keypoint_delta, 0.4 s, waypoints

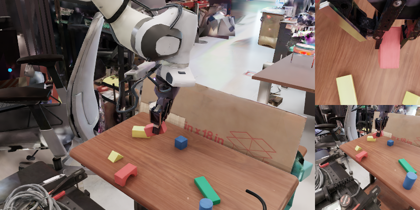R 2 458 735, -20 98 -2, -36 -9 -93, 29. Camera 546, 0 46 89, 100 0 0

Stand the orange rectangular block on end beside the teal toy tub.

R501501507598486414614491470
